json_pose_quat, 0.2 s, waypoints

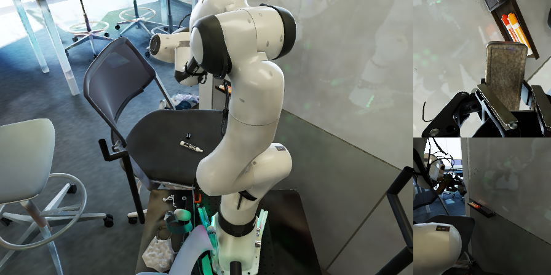R 609 91 297, 63 -58 -52, 1 67 -74, 51. Camera -474 89 895, 72 2 -69, 4 -100 1
{"arm": {"position": [0.609, 0.091, 0.297], "rotation": [0.306, -0.130, 0.862, -0.382], "gripper": 0.051}}

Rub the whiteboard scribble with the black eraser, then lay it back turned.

{"arm": {"position": [0.642, 0.094, 0.346], "rotation": [0.305, -0.192, 0.801, -0.479], "gripper": 0.011}}
